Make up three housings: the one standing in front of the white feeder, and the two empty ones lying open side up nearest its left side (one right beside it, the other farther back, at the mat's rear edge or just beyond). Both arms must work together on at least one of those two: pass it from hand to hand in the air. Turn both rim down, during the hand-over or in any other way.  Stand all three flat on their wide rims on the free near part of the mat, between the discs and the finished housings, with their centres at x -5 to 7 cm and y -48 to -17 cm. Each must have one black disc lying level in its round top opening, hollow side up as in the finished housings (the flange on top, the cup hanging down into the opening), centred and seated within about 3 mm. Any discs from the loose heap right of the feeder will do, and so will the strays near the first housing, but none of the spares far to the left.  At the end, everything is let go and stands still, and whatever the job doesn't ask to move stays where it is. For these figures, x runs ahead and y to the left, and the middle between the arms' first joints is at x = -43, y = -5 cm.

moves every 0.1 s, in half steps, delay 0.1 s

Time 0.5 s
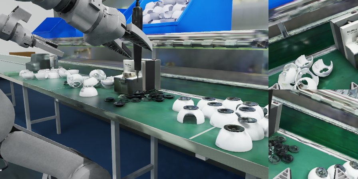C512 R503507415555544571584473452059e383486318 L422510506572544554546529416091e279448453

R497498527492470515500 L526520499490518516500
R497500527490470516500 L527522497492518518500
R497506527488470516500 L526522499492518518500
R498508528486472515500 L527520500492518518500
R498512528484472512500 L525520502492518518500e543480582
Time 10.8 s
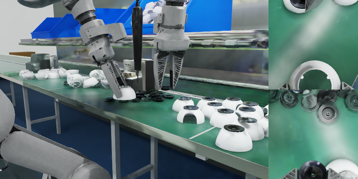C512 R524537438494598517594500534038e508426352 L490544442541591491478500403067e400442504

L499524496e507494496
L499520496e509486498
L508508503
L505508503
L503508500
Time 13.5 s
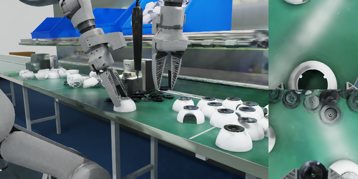C512 R523537438494598516594500534038e508426352 L489548442540591490478499402078e401439504

R480498502 L487446525503496500493
R479498500500502500500 L483468541503492500493e475458517
R473498503 L475480562504484499493e463460522
R472500501 L479478569503482497493
R469500501 L477480568504482499493
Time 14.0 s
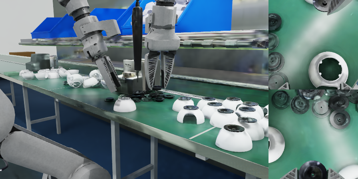C512 R517537439494598517594500533038e508426352 L484539451540591496486501401064e394430508

R464500502497502500500 L471486570504482502493
R464500502 L473488566503484500493e461466516
R463500501 L474488571503482500493e461462513
R460500500500502500500 L481480573504480499493
R463500501 L480484571504482499493
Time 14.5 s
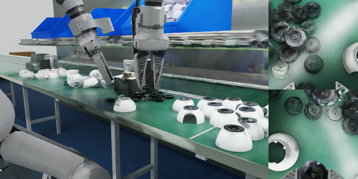C512 R508537440495598516595500532038e508427353 L477536468540592504501504400049e385424512

R465500499 L479492569503482500493
R463500501 L478494572503482500493e470470505
R463500501 L480494571503482500493e473466503
R465500499499500498500 L493484573506482498493
R466500501 L491492575504480499493
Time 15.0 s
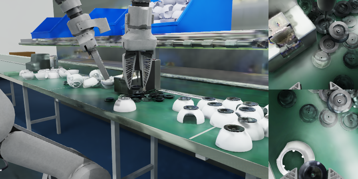C512 R500537441495598517595500531038e508427354 L473535485539591513516508402034e377419514

R467502499500500500500 L488498572503482500495
R473506500e501486510 L490500573503482500500e489480499
R477508499e499484511 L491502577503480500500e495476497
R484504506500500497500 L502492575504482499500
R486510502 L500496569504482499500
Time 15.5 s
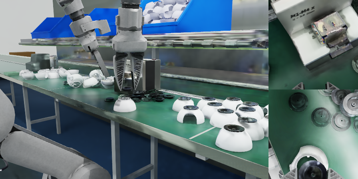C512 R493538441495598517596500530038e508426356 L470535503536591522532511406027e373416514

R490514498 L495502561503484500500
R490514498 L494504553503486500500
R492512497 L493506543501488502500e506482495
R493508495 L494506527500492500500e510476494
R496510495 L509490522503496497500
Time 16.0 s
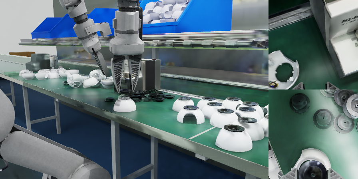C512 R492540442496598517596499529038e508427357 L469537517532590528543513410027e373415514

R496512495e500490503 L506492522502496499500
R499510496e498490504 L500498521500496500500
R501500504 L498500515500496500500e510482494
R500502500 L495502512e512478492
R500504500 L508490512502496499500
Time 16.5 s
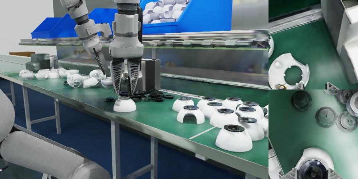C512 R491542442495599517595499530038e508426358 L469537521531590530546513412027e374412513

R500506497 L505494512
R500508497 L499498511
R500508497 L498500510500498500500e510482494
R502506496 L498500507e513478491
R503504497 L508490503
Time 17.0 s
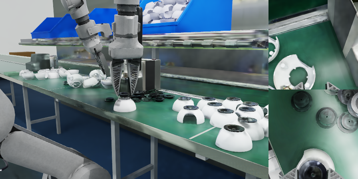C512 R491543442495598517596500530038e508427358 L468537524531590531547514413027e376409512

L504494502
hold
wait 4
R500502500500500500504 L505518506500498500500
L513536512
L509532508
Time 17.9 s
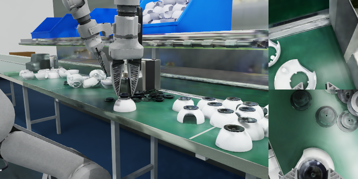C512 R491543442496599516595499530038e508427358 L470538525531590531549513414027e378408511

R500502500 L505530506501498502500
R500504500 L509530508e529508493
R500504500 L509530508e527506492
R500504500 L510516505
L507514505
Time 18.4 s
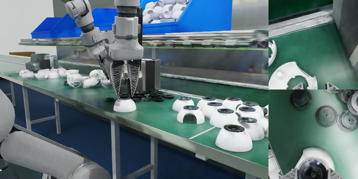C512 R491544442496599517595499530038e508427358 L472544527530590532550514414027e384411510

R500502500 L504518505
R500502500 L503516503
R500504500 L503514503
L503514503
L503514503e516500494
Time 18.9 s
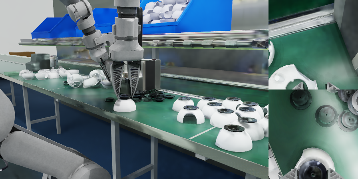C512 R491545442496599517595499530038e508427358 L473547529530590532550514414027e386413510

L503510500e515496492
R500504500 L507498499
R500504500 L506498500
R499504498
hold
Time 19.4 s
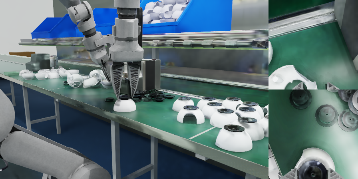C512 R491545441496599517595499530038e508428358 L474549529530590532549514414027e387412509

hold
hold
R500502500498500501514 L500500500500500500494
R500502500498500501513 L500500500500500500494
R500500500500500500508 L500500500500500500488
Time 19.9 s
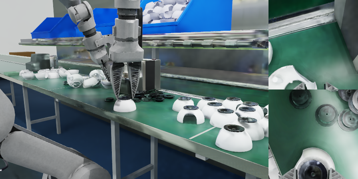C512 R491546442495599516596500530045e508428358 L474549529530590532549514414022e388412509

L500500500500500500489
L500500500500500500492
L500500500500500500495
L500500500500500500495
hold
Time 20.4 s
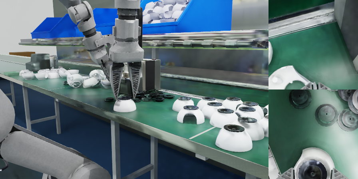C512 R491546441495599516596500530049e508428358 L474549529530590532549514414005e387412509

hold
hold
L499500498500500500504
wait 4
R500482500 L498480501
R500464500 L498460501
R500434500501502502500 L501426502499498498500
R501414504503502503500 L504404499
R496428514512508511540 L505408493486498493500
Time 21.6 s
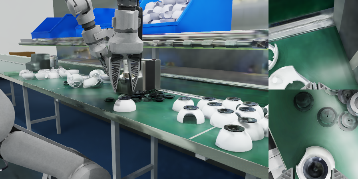C512 R490537441494599516596501529049e508425356 L473540528530590531550513414005e383408509

R489450521519514518540 L501424483475496487500
R484470525520518523524 L498450483470492484500e424496516
R487478528520518523506 L497470479467492484500
R483484526518518524500 L489488478466492485500
R483486523518518524500 L491488478467492487500
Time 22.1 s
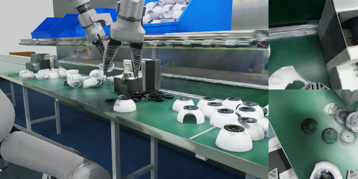C512 R487528445480593531597514518091e506426344 L473526522540591511554487417004e369403512

R482486522520518525500 L493486477467492487500
R480488520520518525500 L493486477467492484500e450530510
R482490519518518524500 L491488478467492484500e451534508
R482490519518518524500 L489492478467490487500
R480490517518518524500 L490492477465492488500
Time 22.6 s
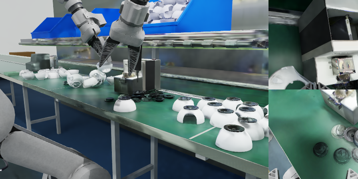C512 R483524451468581550594533507091e502434331 L472523515552585487555456429004e357409514

R480490517518518527500 L493488477467492487500
R480490517518518527500 L491488478467492487500
R485490519518520524500 L492488475466492485500
R482490519518518524500 L490490477467492487500
R480490517518518524500 L490490477467492487500
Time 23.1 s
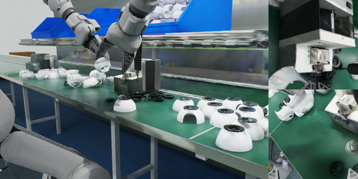C512 R478520457462563568586552500091e496441322 L471519508563570467551430450004e351415515

R483490517517518525500 L492490475467492487500
R480488517517518525500 L490492477467492487500
R483490517518518524500 L490492477467492487500
R480490517518518524500 L490492477467492487500
R483492517517518525500 L490492474467494487500
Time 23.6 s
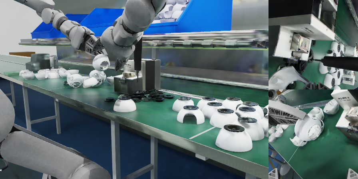C512 R474517462462542582572569498091e491446316 L469515501574548454542412477004e349422515

R480490517517516525500 L490494474465494488500
R480492517518516524500 L490494471465494488500
R480492517518516524500 L490494471467494487500e504548502
R482496513513514521500 L490492471467494487500e506550500
R484498509509510516500 L486502472467494489500
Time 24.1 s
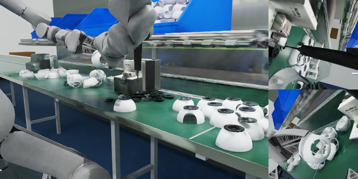C512 R470513467469520593556583501091e490450315 L468510495582522448530405507004e350431516

R488500505506506510500 L491504481479496494500
R493502501e509494511 L495502483482498495500
R497504500e509488511 L497492484482496492500
R509490508 L495498483483498493500
R507494505 L497498487488498495500
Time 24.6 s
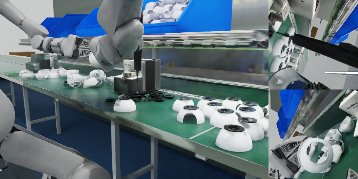C512 R467514467471515594551586502091e491450317 L467509491585506448522406526004e352439516

R504500502 L498502491493500498500
L498498491492500497500
L499494490489498496500
Re512484511 L497498487489498496500
Re513482512 L498496489490498495500
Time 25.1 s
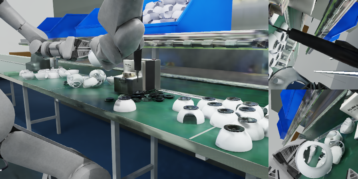C512 R468514467471515594551586501091e492450317 L466508489586498450518408535004e353442516

R505488506 L499502493495500497500
L499502496
R497504497
R497502497
R497504497
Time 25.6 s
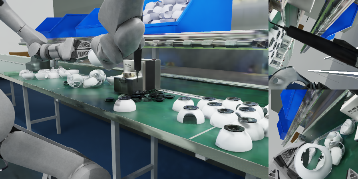C512 R468513468471515595551586502091e493448319 L466508488587495451516409538004e354444516

R500500500
hold
hold
hold
R495502518499500498500
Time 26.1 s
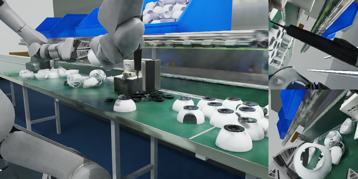C512 R468513468471515595551586502091e494448319 L466508488587495450517409538004e354444516

R489504536497500497500
R488500529
R484500525
R488502529500498500500
R487502528e519496534
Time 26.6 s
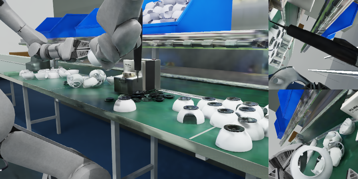C512 R467514474471517594552585501091e497448324 L466508488587495450517409538004e354444516

R490502522499498498500
R492500515
R498500513
R499500514
R496502514
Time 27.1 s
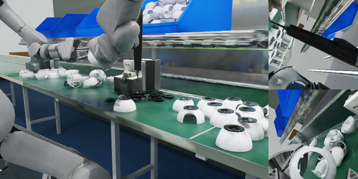C512 R465515478470517594552585501091e500448330 L466508488587495450517409538004e354444516

R496502514
R498500513
R496500511
R498500507500500500495
R501500504500500500495
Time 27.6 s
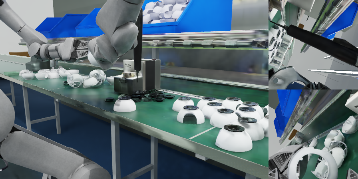C512 R464515481470517594553585501090e501449333 L466508488587495450517409538004e354444516

R503498503500502500492
R500498503500500500492
R497496503500500500492
R498498501500500500492
R497498500500500500492
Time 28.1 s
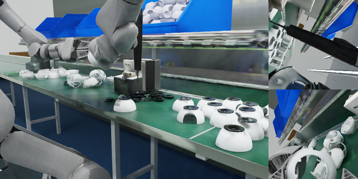C512 R464515481471518594553585500074e501449333 L466508488587495450517409538004e354444516

R497498500500500500492
R498500501500500500492
R500500500500500500492
R500500500500500500495
R500500500500500500495
